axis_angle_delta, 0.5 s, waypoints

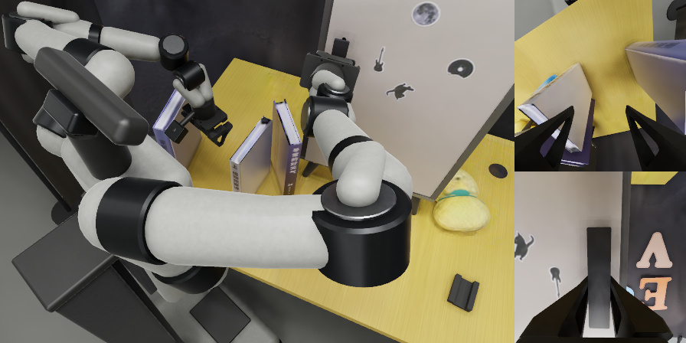R 468 -54 526, 88 34 -34, -36 93 0, 29. L 291 174 262, 6 -1 -100, 5 100 -1, 81. Camera -106 -365 1064, 41 38 -83, 69 -73 1

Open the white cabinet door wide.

right position: -2.8 -2.1 0.0; rotation: 0.03 -0.02 1.00 0.6; gripper: 2.3
left position: -2.1 -0.7 -0.8; rotation: -0.09 -0.85 -0.51 6.8; gripper: 7.2
